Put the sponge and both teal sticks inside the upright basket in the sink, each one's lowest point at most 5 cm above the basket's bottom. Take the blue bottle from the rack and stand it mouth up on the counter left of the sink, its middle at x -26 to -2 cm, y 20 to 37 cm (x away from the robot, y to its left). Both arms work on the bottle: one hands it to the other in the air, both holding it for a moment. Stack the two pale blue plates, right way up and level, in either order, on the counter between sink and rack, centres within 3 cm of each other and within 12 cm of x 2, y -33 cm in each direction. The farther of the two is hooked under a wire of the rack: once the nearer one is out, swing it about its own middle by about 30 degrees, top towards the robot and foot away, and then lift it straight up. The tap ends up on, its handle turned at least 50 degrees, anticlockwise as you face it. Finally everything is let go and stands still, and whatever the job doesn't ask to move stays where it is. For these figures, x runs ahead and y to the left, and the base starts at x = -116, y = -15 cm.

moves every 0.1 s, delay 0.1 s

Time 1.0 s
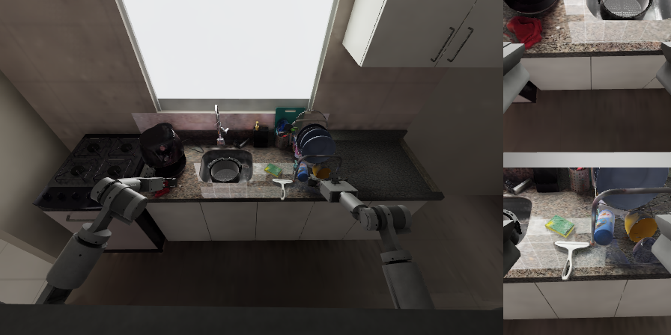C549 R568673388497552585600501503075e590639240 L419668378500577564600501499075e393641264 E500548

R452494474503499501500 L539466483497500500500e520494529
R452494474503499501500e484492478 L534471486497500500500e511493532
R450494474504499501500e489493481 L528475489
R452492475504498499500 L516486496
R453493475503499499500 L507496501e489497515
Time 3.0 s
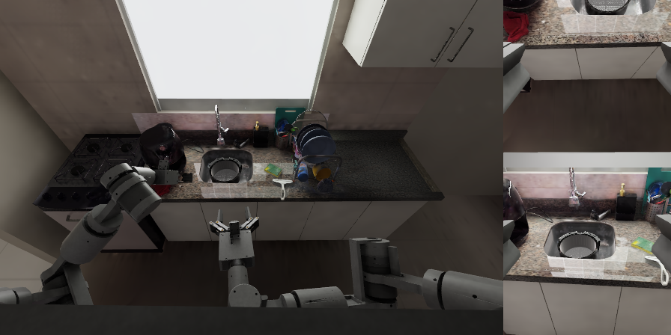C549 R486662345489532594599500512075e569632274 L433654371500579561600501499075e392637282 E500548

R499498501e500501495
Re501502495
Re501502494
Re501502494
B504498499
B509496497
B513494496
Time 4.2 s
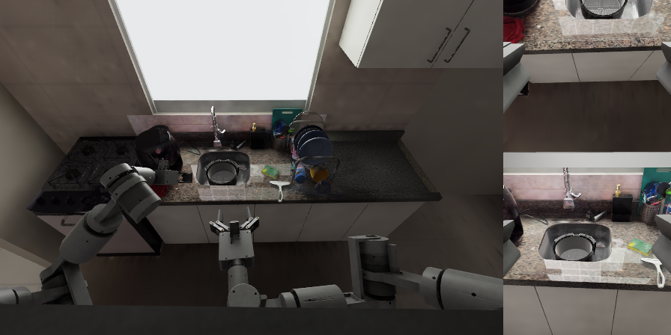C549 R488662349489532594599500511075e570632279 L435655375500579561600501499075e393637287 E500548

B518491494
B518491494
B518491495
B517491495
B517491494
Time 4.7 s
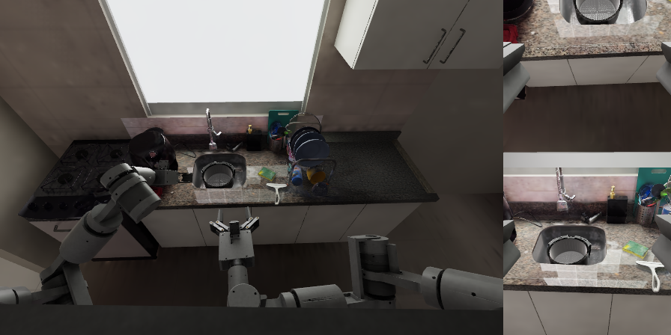C550 R488665346489532594599500511075e570635276 L435657372500579561600501499075e393640284 E500548

B518492494
B518492494
B518492494
B518491494
B518491495
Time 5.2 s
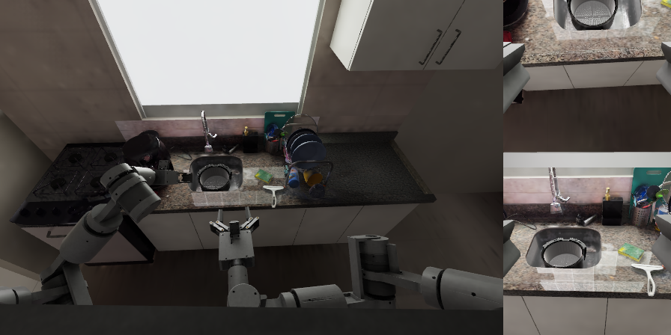C549 R487662347489532594599500512075e570632278 L434655373500579561600501499075e393637285 E500548

B518491495
B518491494
B518491494
B518491494
B518491494
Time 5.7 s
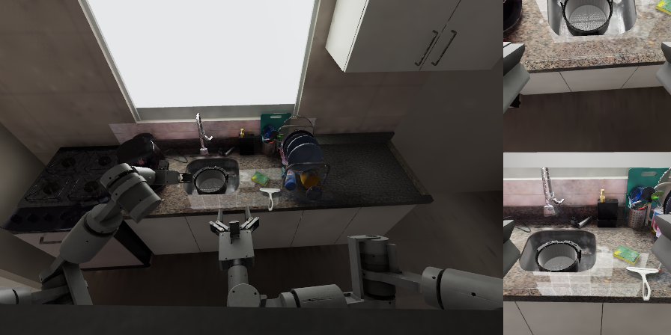C549 R486662347489532594599500511075e568632278 L434655374500579561600501499075e391637286 E500548

B518491494
B518491495
B517491495
B517492494
B517492494
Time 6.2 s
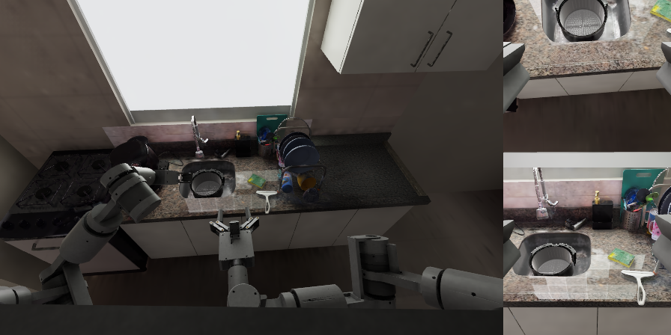C549 R489664348489532594599500512075e571633279 L436656374500579561600501499075e394638286 E500548

B518492494
B518491494
B518491494
B518491495
B518491494
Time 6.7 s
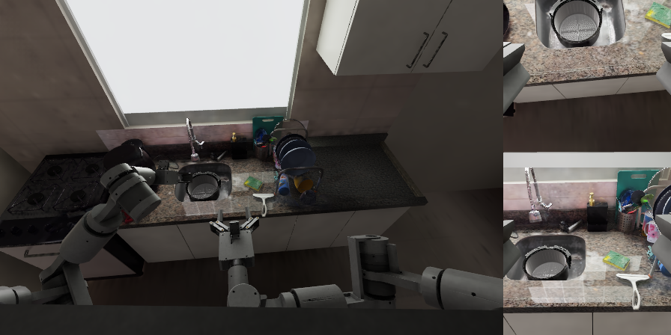C548 R487662349489532594599500511075e570632280 L435655376500579561600501499075e393637288 E500548

B518491494
B518491494
B518491494
B518491495
B518491495
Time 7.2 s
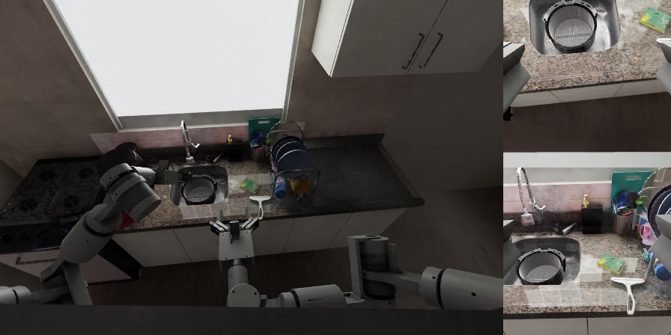C549 R486663346489532594599500512075e569633277 L433655372500579561600501499075e392638284 E500548

B518492495
B518492494
B518492494
B518491494
B518491494
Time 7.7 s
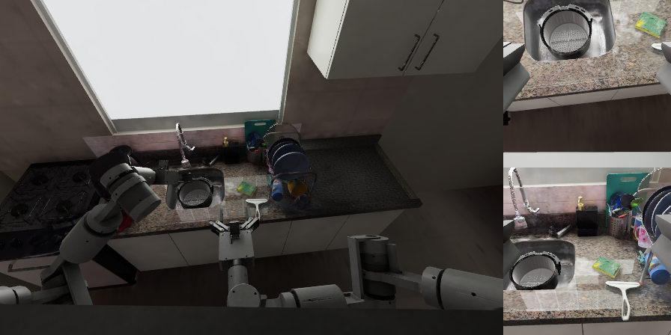C549 R489663347490532594599500511075e571632277 L437655373500579561600501499075e395637285 E500548

B518491494
B518491494
B518491494
B518491494
B518491495
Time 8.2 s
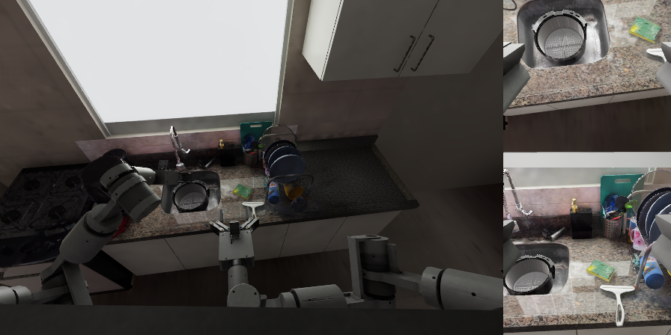C549 R488663348489532594599500512075e570633279 L435655375500579561600501499075e393638287 E500548

B518491495
B518491494
B518492494
B518492494
B518492494
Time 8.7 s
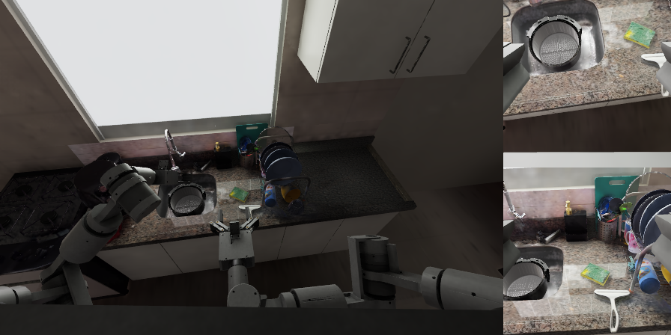C549 R487663347489532594599500512075e570632278 L435655373500579561600501500075e393637285 E500548

B518491495
B518491494
B518491494
B518491494
B518491494
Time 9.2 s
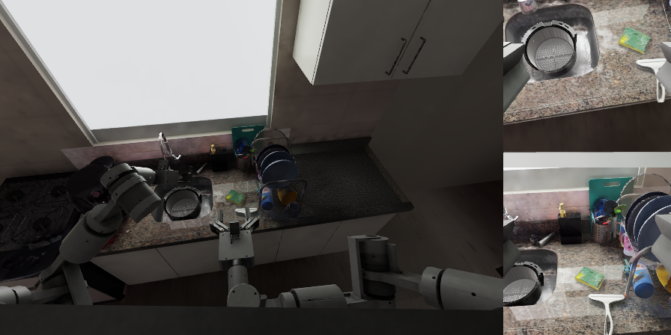C549 R485661347489532594599500512075e567631278 L432654373500579561600501500075e390636284 E500548

B517491495
B518491494
B518491494
B518492494
B518492494
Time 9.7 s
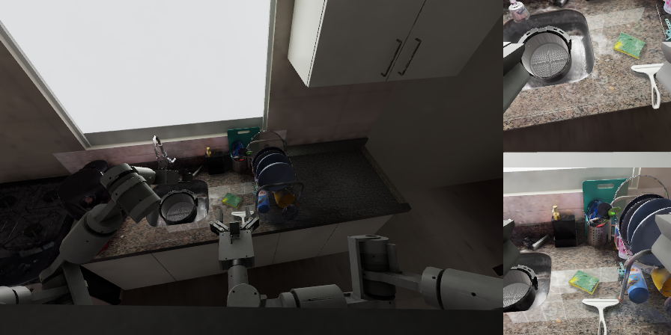C548 R486660349488532594599500512075e569630281 L433652375500579561600501500075e392635287 E500548

B518492494
B518491495
B518491495
B518491495
B518491494
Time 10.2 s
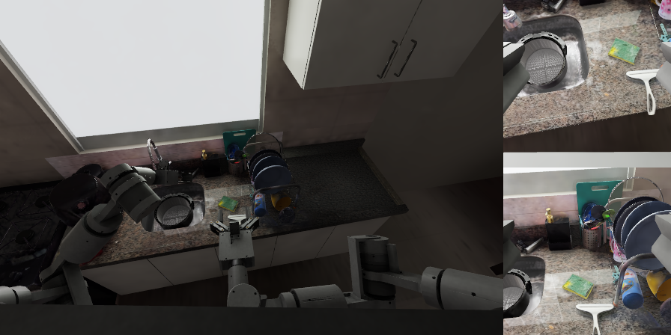C549 R489662347490532594599500511075e571632277 L436654373500579561600501499075e394637286 E500548

B518491494
B518491494
B518491494
B518492494
B518492494
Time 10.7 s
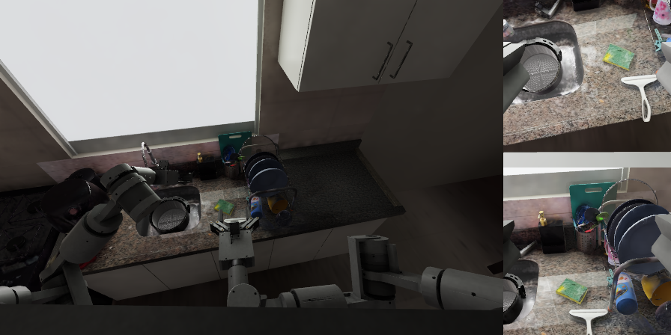C548 R489660350490532594599500510075e570630280 L436652377501579561600501498075e393635289 E500548

B518492495
B518491495
B518491494
B518491494
B518491494
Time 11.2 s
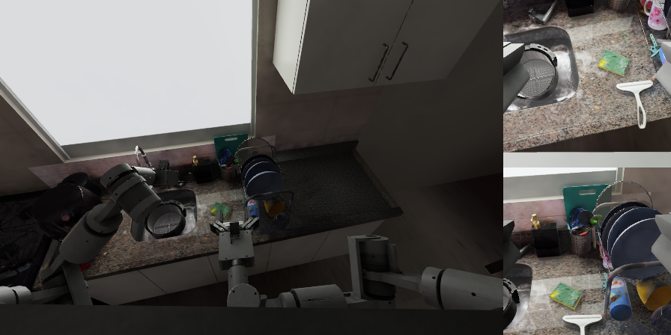C549 R484665345488532594599500512075e567634277 L431657371500579561600501500075e390639283 E500548

B518491494
B518491494
B518492494
B518492494
B518492494
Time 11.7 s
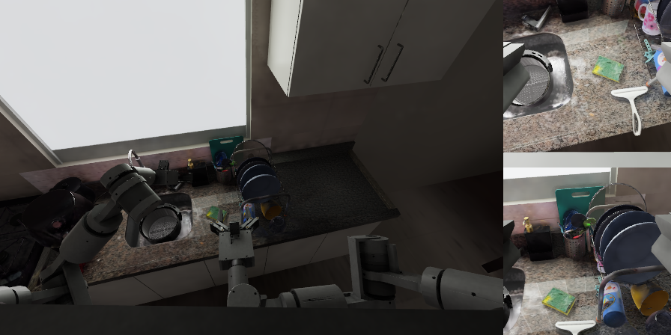C548 R486661349488532594599500512075e569630280 L434653375500579561600501500075e392635286 E500548

B518491495
B518491495
B518491494
B518491494
B518491494
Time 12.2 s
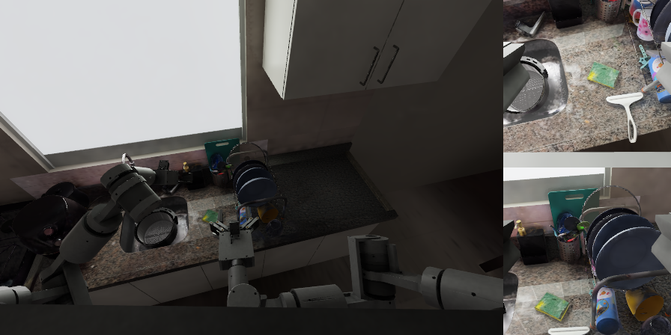C549 R485662347489532594599500511075e568631278 L433654373500579561600501499075e391636285 E500548

B518491494
B518492494
B518492495
B518492495
B518491495
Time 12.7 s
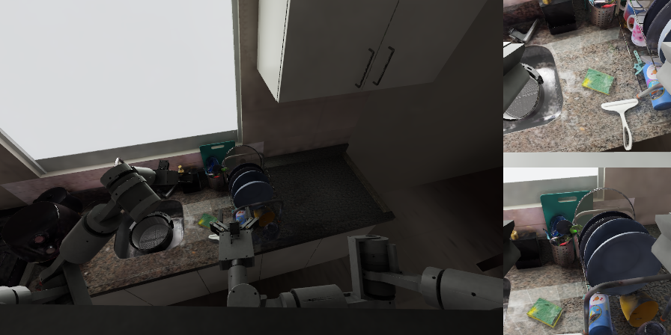C548 R492661349488532594599500512075e575631280 L439654375499579561600501500075e398636286 E500548

B518491494
B518491494
B518491494
B518491494
B518492494
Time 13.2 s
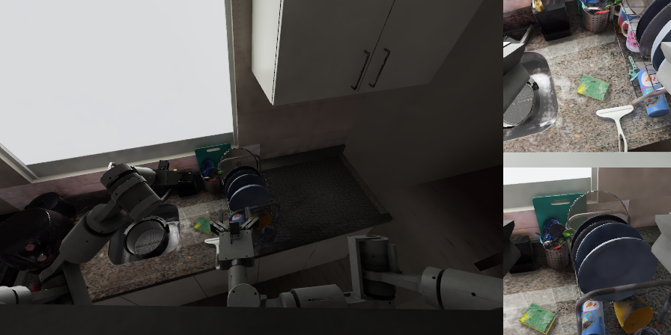C549 R490660349489532594599500511075e572630279 L437652375500579561600501499075e395635287 E500548

B518492494
B513494496
B509496497
B505497499
hold
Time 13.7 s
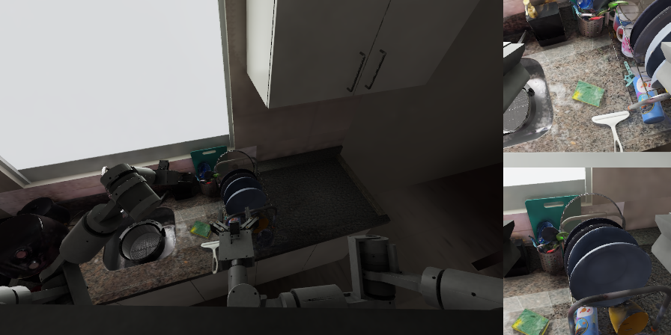C549 R489661345489532594599500511075e571631276 L436654372500579561600501499075e394636284 E500548

hold
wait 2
R500507500e500506501 L500507500e502507501
R501514500e500513502 L500514500e502514501
R500519500e500517499 L500518500e501516500
R499517500e500519499 L500517500e502518503
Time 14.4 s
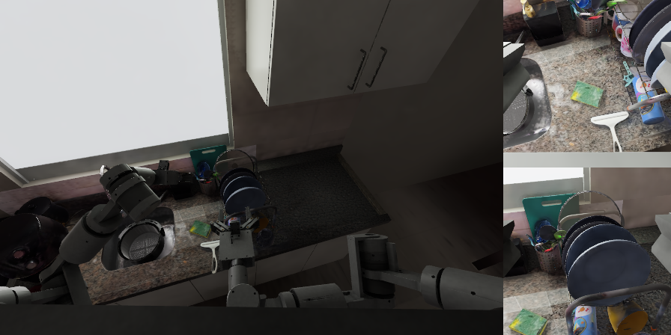C548 R490664349488532594599500512075e572634281 L437656374500579561600500500075e396639286 E500548

R500518500e500521499 L501519500e502519503
R500519500e500518499 L500518500e501517501
R500518500e501516499 L500518500e500516499
R500517500e500519499 L500518500e501518502
R500519500e500521499 L500519500e501519503
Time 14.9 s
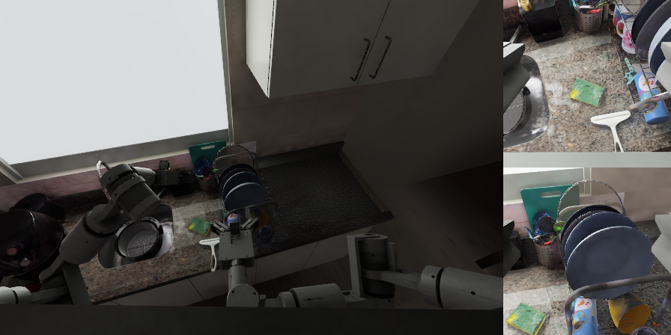C549 R487663348489532594599500511075e569632279 L434655374500579561600500499075e392638286 E500548

R500519500e500518498 L500518500e501517500
R500518500e500516499 L500518500e501516499
R500518500e501516499 L499518500e499515499
R500517500e500519499 L499517500e501518503
R500519500e500520499 L500519500e502519503
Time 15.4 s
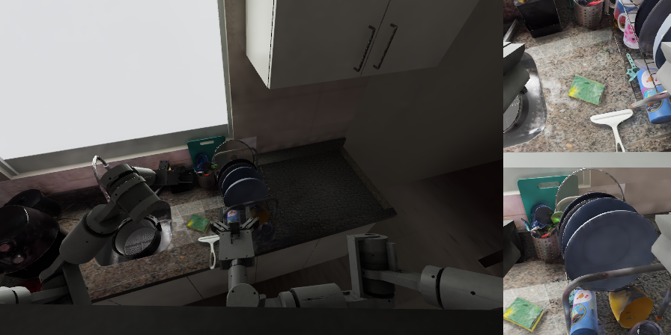C548 R486664345489532594599500512075e569632277 L434656371500579561600501499075e392638283 E500548

R500519500e500518499 L501518500e501517500
R499517500e500519500 L500516500e503518503
R500518500e500521500 L500519500e502520503
R500518500e500519499 L500519500e501518501
R500518499e500517499 L500518500e500516500
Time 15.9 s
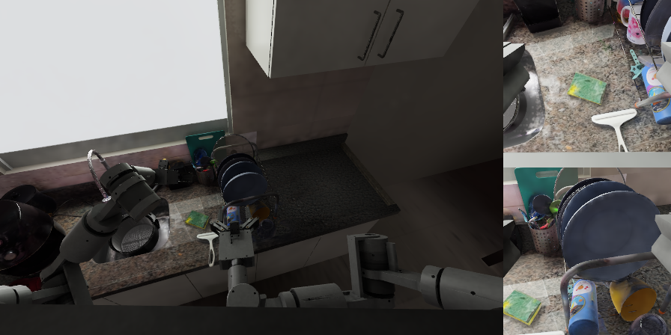C548 R487662348489532594599500512075e569631279 L434654373500579561600501500075e393636286 E500548

R500518500e501516498 L500518500e500515499
R500517500e500518499 L500517500e501517502
R500519500e500520499 L500519500e501519502
R499519500e500517499 L500518500e501517500
R499518500e500516499 L500518500e501516500
